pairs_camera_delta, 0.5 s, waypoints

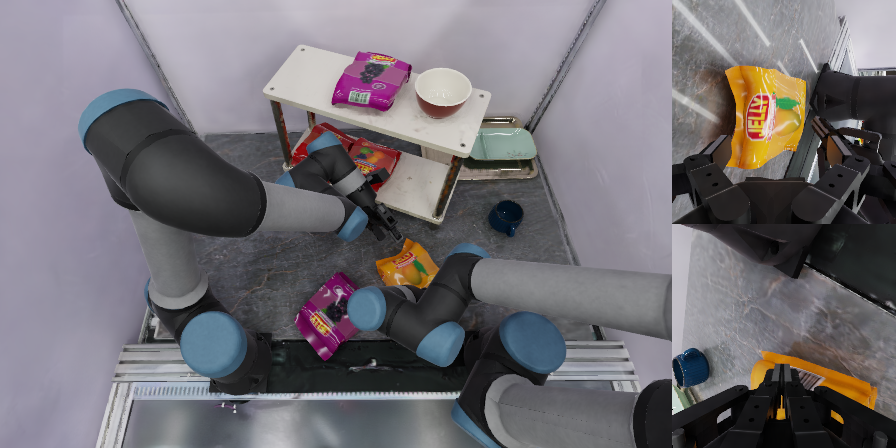R 225 180 885, 60 10 79, -64 65 40, 1. L 135 35 931, 59 78 20, 33 -1 -94, 85. Camera 947, -5 -50 -86

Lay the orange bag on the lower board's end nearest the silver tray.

R: position x=+0 y=+0 z=+0 rotation rx=+0.0 ry=-0.2 rz=-0.3 grip=-1 | L: position x=+4 y=+4 z=+3 rotation rx=+0.5 ry=+3.9 rz=+5.0 grip=-1
